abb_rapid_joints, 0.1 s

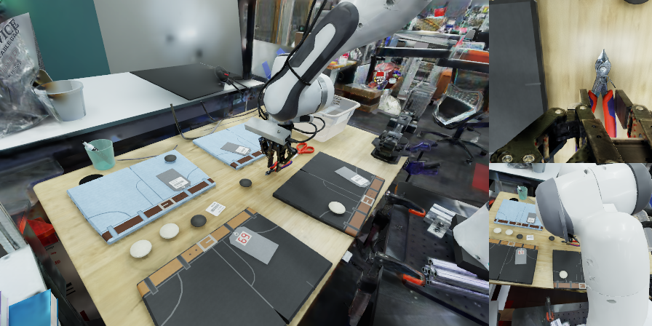R joints 31 35 -30 -122 33 149 74, 552 -8 37, -3 -1 -100, 99 -16 -3, 31. Camera 308 608 481, 42 -71 -56, -83 -55 7
MoveAbsJ [31.1,35.2,-29.6,-122.3,32.8,148.7,74.3], vmax, fine, tool0;
g_MoveTo 30.5;

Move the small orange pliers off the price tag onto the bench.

MoveAbsJ [29.1,37.6,-27.6,-119.5,34.9,150.2,73.2], vmax, fine, tool0;
g_MoveTo 0.0;
